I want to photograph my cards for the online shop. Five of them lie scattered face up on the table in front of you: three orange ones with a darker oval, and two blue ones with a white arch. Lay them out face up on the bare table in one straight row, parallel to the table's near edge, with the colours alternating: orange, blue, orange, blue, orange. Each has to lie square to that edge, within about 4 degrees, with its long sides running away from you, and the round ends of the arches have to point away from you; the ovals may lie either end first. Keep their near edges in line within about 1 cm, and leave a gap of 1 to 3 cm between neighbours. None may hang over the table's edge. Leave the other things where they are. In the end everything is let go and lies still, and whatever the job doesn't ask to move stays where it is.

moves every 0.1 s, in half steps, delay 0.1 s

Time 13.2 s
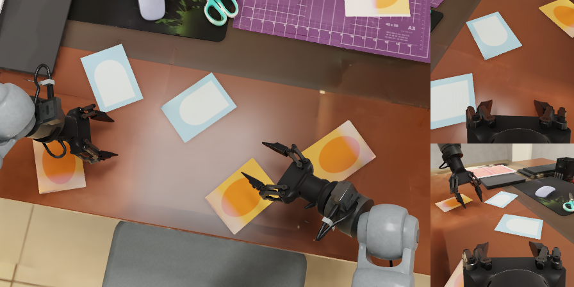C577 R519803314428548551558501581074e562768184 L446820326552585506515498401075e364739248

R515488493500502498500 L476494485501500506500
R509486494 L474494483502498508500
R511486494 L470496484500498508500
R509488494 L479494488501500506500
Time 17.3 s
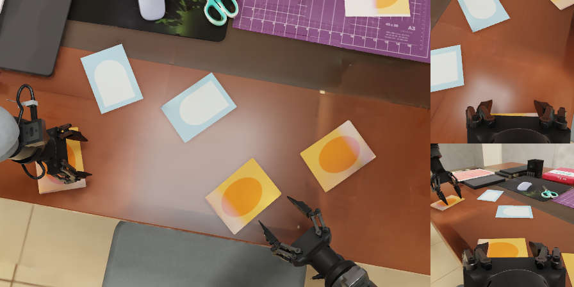C577 R528804289442544569577500564074e586732153 L434820317542591506517499401075e357731242

R502550500 L500510502
R502560502e466538505 L502512500
R502562502e458544503 L500510500500498502500
R503554503 L500510500
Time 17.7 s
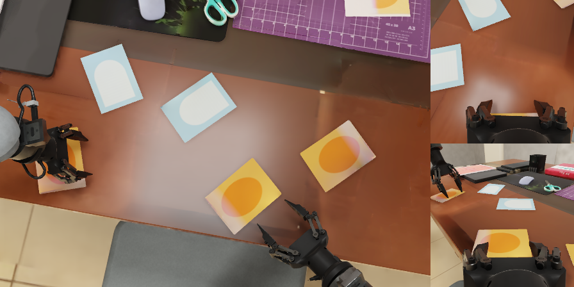C577 R528813289442544568576500565074e583737154 L434822317542591507517500401075e358731242

R501544504 L502508498
R500526502 L503506497
R500522502e464524496 L500506500
R500524500e456528495 L500508500
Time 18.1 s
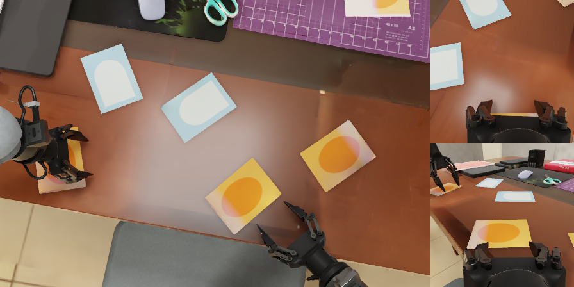C577 R528820289442544568576500565074e579741155 L434823317541591507517500402075e358732242

R505522505 L500508500
R505516505 L502512500
R503516503 L502514500
R500514502e467518499 L502514498
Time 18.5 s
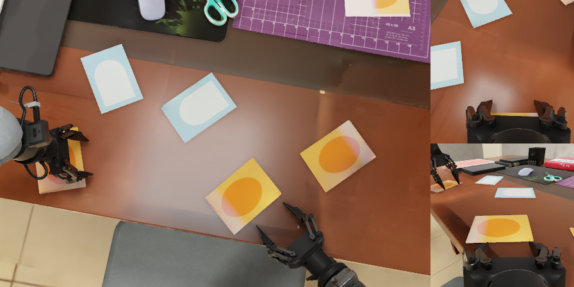C577 R528823289442544569577500564074e574745155 L434824318541591507517500402075e358733242

R500514500e462520496 L500514500
R505512505 L500514500
R505512503 L500514500
R503510503 L502512498
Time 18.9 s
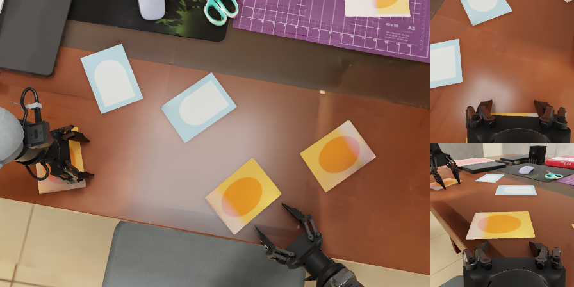C577 R528826289442544569577500564074e569748155 L434826318541591507517500402075e359734242

R500506502e480510500 L499512496
R500506500e481508498 L499510494
R504506499 L498510492
R504506499 L498510492
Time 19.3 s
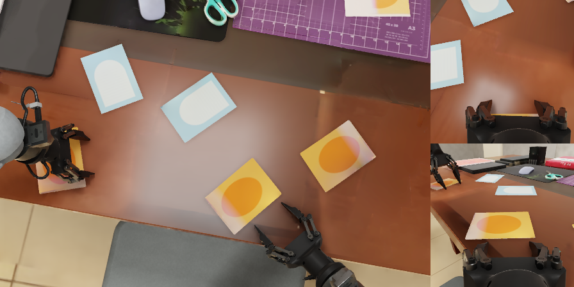C577 R527826289442544569577500564074e567749155 L434826319542591508517500402076e359734242

R504506499 L498510492
R504506499 L498510492
R504506499 L498510492
R504506499 L498510492
R501506504 L496508493
R495504507502502498500 L494508491
R491504514 L492508492
R485506516e473520508 L490506490496502501500
